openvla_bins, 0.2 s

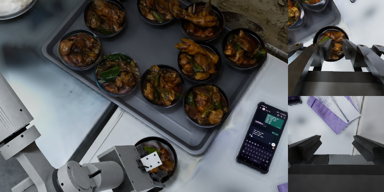R 353 324 803, 1 32 95, 84 51 -18, 74. L 25 154 979, 36 9 93, 44 86 -25, 27. Camera 1043, 0 -34 -94

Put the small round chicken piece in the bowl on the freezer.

128 128 128 128 128 128 255 128 128 129 128 128 128 84
